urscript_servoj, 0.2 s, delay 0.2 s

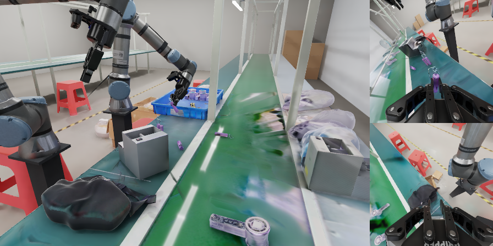R joints -60 -75 -100 -120 74 167, 330 -350 349, -21 -44 -87, -74 65 -15, 31. L joints -55 -98 -124 -90 52 177, 404 218 115, -8 -81 -58, -82 38 -43, 16. Camera 835 -917 477, -29 89 -36, 95 31 1
servoj([-1.0495, -1.3124, -1.7454, -2.0934, 1.2904, 2.9093]) # right
rq_move(164) # right
servoj([-0.9605, -1.7177, -2.1639, -1.5689, 0.9007, 3.0858]) # left
rq_move(207) # left

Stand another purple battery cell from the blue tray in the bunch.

rq_move(163) # right
servoj([-1.1889, -1.9700, -2.0983, -1.5617, 0.7017, 2.6550]) # left
rq_move(255) # left
